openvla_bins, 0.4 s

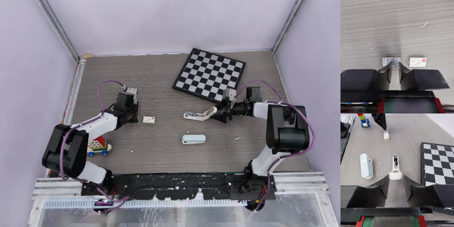R 198 -6 996, -94 -4 35, 22 -85 47, 43. L -178 12 1044, 10 -17 98, 99 8 -9, 18. Camera 948, -4 -48 -87

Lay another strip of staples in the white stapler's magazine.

128 128 128 128 128 128 129 129 130 131 128 128 128 51
